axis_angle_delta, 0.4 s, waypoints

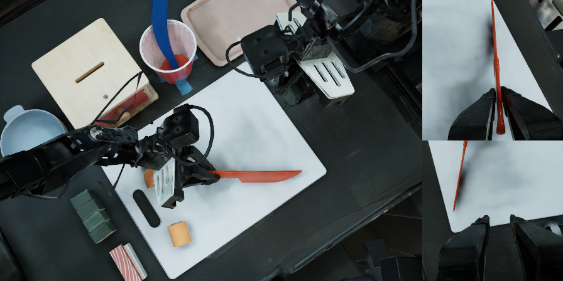R -51 -171 149, -18 42 -89, 95 -18 -27, 19. L -87 -12 53, -61 -59 -52, -79 38 49, 3. Camera -113 5 704, 12 -7 -99, -55 -83 -1

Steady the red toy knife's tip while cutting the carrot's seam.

right position: 0.1 -1.9 0.0; rotation: -1.00 0.02 -0.05 1.4; gripper: 2.0
left position: -0.4 -1.2 -0.4; rotation: -0.77 0.54 -0.34 3.1; gripper: 0.0
